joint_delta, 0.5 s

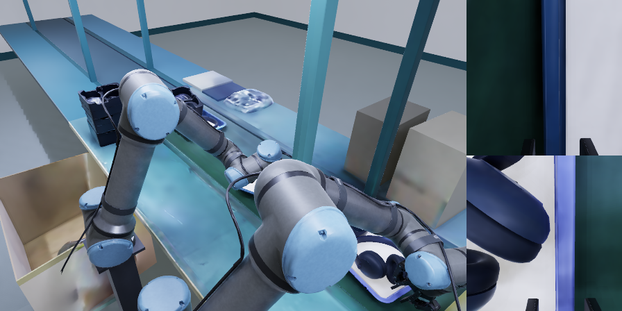R joints -114 -125 -87 -66 112 -17, 573 -508 58, 6 37 -93, -15 -91 -38, 35. L joints -103 -115 -114 -24 101 -123, 580 -3 57, 34 14 -93, 86 35 37, 34. Camera -140 -644 905, 51 65 -56, 79 -62 0

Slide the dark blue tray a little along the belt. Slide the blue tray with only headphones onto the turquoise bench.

R504495491515501504501 L503486501514498503501
